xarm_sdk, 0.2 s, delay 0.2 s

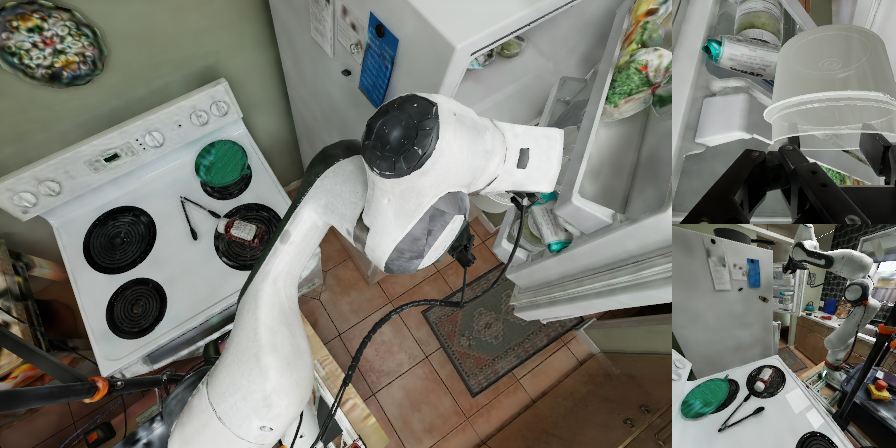R 92 -557 619, -16 -71 -68, 98 -17 -6, 51. Camera 50 -181 1073, 28 -20 -94, -59 -81 0
arm.set_servo_cartesian([92.3, -557.0, 618.9, -175.0, 46.7, 84.0])
arm.set_gripper_position(490)

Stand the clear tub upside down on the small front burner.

arm.set_servo_cartesian([119.7, -521.4, 558.1, -174.1, 39.2, 93.0])
arm.set_gripper_position(850)
